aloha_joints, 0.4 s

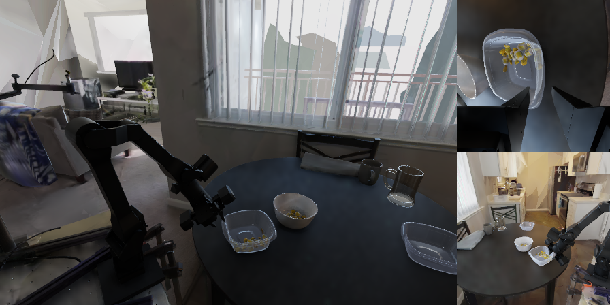R joints 12 81 29 -12 16 119, 285 16 97, 47 -17 -87, -81 30 -50, 30. Camera -36 -511 617, 52 75 -41, 83 -56 0
[0.217, 1.417, 0.507, -0.202, 0.272, 2.076, 0.35]

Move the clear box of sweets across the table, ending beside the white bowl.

[0.188, 1.529, 0.495, -0.076, 0.257, 2.047, 0.34]
